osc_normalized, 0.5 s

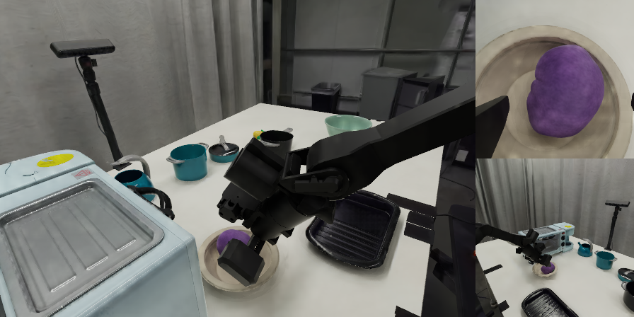R 547 125 75, 60 -12 -79, 7 -98 19, 86. Camera 346 425 430, 50 -73 -46, -84 -55 -5

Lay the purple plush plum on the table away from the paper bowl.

[0.048, -0.007, -0.067, -0.005, -0.006, -0.017, -1.00]
